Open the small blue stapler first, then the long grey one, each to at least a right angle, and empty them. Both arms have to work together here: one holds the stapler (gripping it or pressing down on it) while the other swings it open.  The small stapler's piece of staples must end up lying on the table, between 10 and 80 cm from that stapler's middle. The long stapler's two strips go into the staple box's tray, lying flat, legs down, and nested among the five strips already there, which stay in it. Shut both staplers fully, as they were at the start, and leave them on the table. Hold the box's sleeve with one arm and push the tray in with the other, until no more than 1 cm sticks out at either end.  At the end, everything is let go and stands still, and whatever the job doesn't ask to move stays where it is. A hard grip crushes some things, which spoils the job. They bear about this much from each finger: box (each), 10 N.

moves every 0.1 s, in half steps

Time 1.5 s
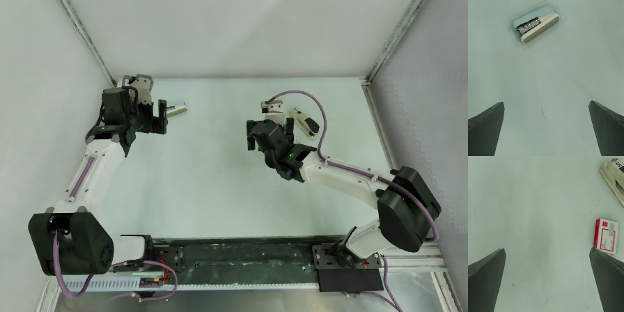C562 R526679367500547588600495503085 L432666374511558580599503484086

R517502499490496498500 L498518525502512499500
R534506498482492495500 L495534548503522497500
R547506497474488491500 L494546568505532496500
R559500496473488492495 L494542581509538496500
R559492490473484494495 L500522590518542497500
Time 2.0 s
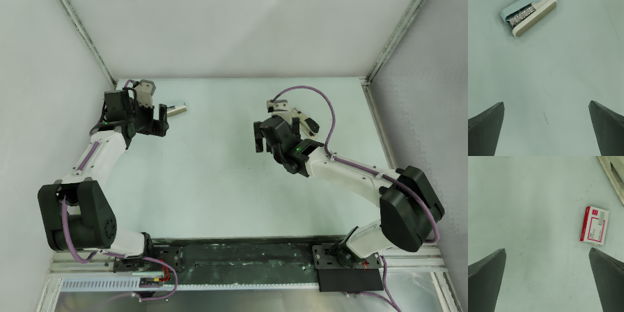C562 R533684366500559581599491507083 L430680380521564574597498475086

R556486489474482496500 L502502601524544496500
R538480492482484499500 L504480585529536496500
R542484491481484497500 L502482584527536497500
R544488492481482497500 L502490584524538496500
R558488492479482496500 L498498597524542494500
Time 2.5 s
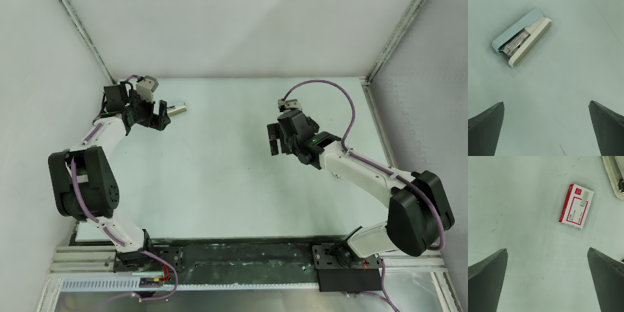C562 R544688363497572569598489515081 L429687394536560571590496457086

R547480497486486497500 L498498577522534495500
R550484494484484498494 L500504570520536496500
R553488492483480496494 L502502571520540496500
R565490494481480497495 L500502585522544495500
R572494491479480496500 L497518573517546493500
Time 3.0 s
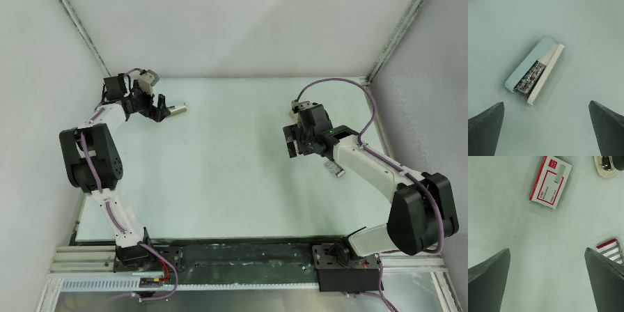C562 R558692361497583556597489522076 L427693410551554567580498441086

R571498487476478495500 L500530555511548491500
R565498489476476495500 L503526542509546492500
R566506491474476496494 L508518529509548490500
R568516490472476495494 L511514515509550490500
R562522488472476495500 L511508504506548489500
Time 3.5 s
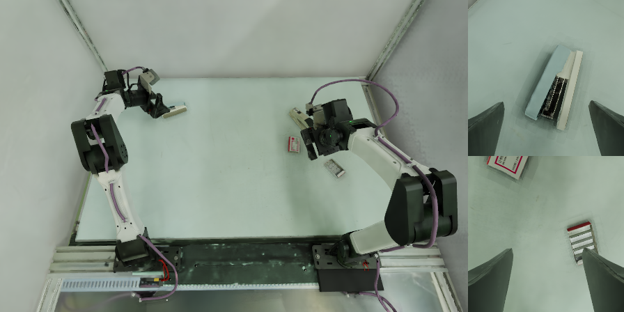C562 R573697357496592540594490532070 L426701420566551555564500423086

R564526486468476492500 L511502491504536489500
R558522488469474494500 L513498479500524489500
R549516492473478494500 L513490475498514490500
R544516492473480494494 L512482486502510490500
R535512491476480495494 L508480492502508490500
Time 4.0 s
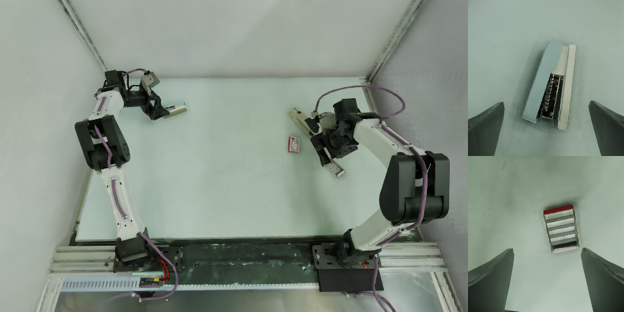C562 R584704354498598521590492543067 L427704419572550548556499417086

R531510495479482496500 L507480495502508490500
R527508497481486497500 L505480496503506492500
R519500498486490497500 L502486499502504495500
R513500501486490497500
R513500501486490497500
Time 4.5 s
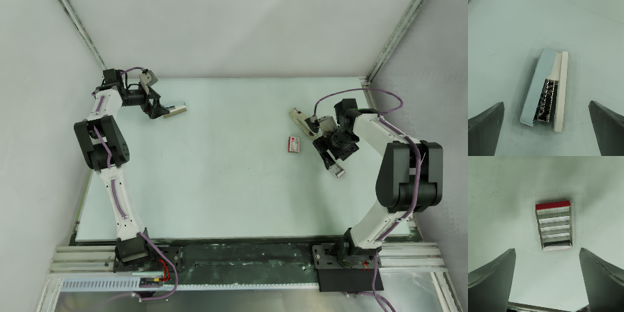C562 R587707353499599510587496550065 L427701419575547546553498415086

R513502501483490496500
R515504500482492495500 L498504501
R517504499482492495500 L498504501
R516500497484494494500 L499502503
R514494498489496496500 L499500503
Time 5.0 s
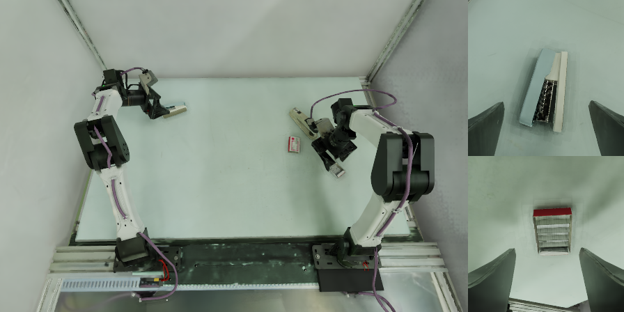C562 R588710353500600501584499554065 L427701419576547546553497415086

R513490499494498496500
R511486500
R510486502
R510486502
R510488502
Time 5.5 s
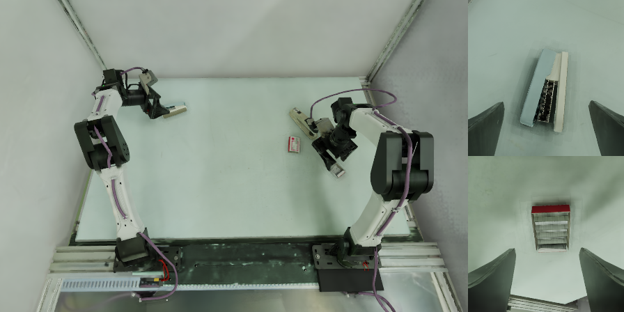C562 R589709354501600500584499555065 L427701419576547546553498415086

R507494501
R503500497
hold
hold
hold
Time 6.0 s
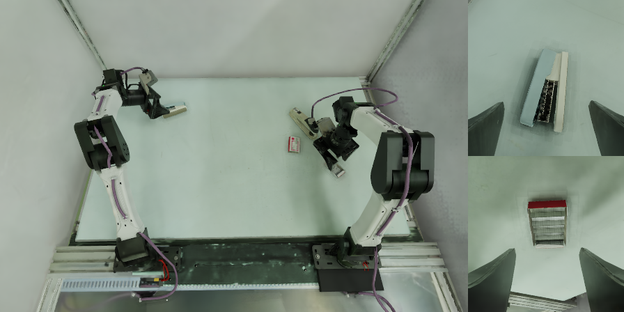C562 R590709353502600499584499555065 L427701419576547546553498415086

hold
R500512500500498500500 L507516506
R502524499500496500500 L516528511
R502534499 L522542516501498502500
R503542497500494500500 L528552520
R503548492 L535556520500498500495
R503550492498494501500 L544556520500500500495
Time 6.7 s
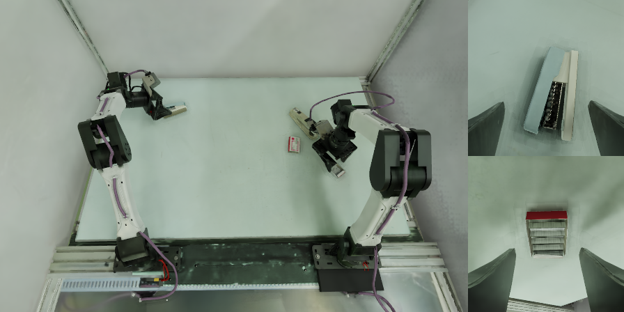C562 R590713353502600499582499557065 L429707422575546548554498416083

R502540495 L548552521500500500495
R502528495 L549546522
R501518493 L536534517
R500512491 L524522509
R502512488 L513514505
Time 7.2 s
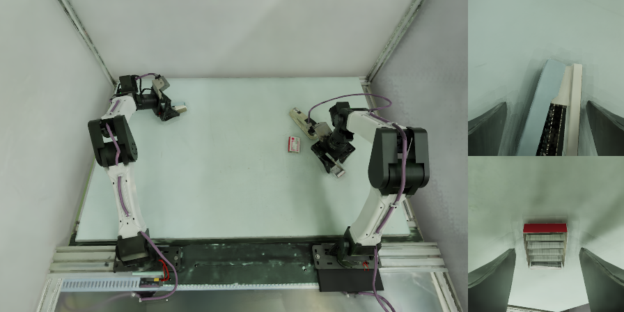C562 R590716354502600499581499559065 L435713424575546547554498416080

R502512488 L508508503
R500508491500500500495 L509508500500498500495
R500502496501500502495 L509508500500498500495
R499498503503500501495 L508508499498500501495
R499498503503500501495 L509502500501500502495
